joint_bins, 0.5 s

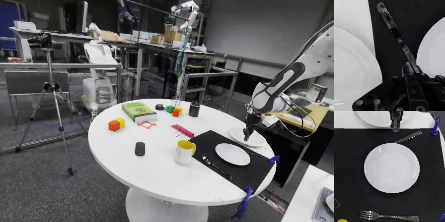R joints -4 17 -9 -140 8 157 -20, 467 -123 80, 0 0 -100, 2 100 0, 0. Camera 173 857 558, 65 -65 -38, -66 -74 13

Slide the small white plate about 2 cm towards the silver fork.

122 153 135 135 138 146 120 0
